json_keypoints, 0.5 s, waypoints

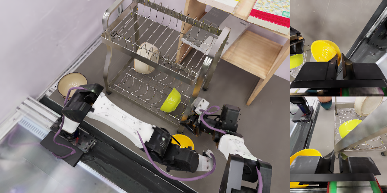R 259 -71 107, 1 95 -30, 100 -2 -2, 13. L 114 -135 93, 39 -38 -84, -88 -43 -21, 9. Camera -165 -161 984, 43 27 -86, 53 -85 0
{"right": {"points": [257.0, -185.9, 142.6, 242.3, -71.0, 107.1, 275.0, -71.8, 106.3]}, "left": {"points": [66.9, -89.4, 193.2, 100.7, -141.8, 89.6, 126.4, -129.1, 95.7]}}

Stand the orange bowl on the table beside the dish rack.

{"right": {"points": [257.0, -185.9, 142.7, 248.7, -71.2, 107.0, 268.7, -71.6, 106.5]}, "left": {"points": [68.4, -87.2, 154.7, 110.3, -118.9, 46.3, 127.7, -111.1, 52.6]}}
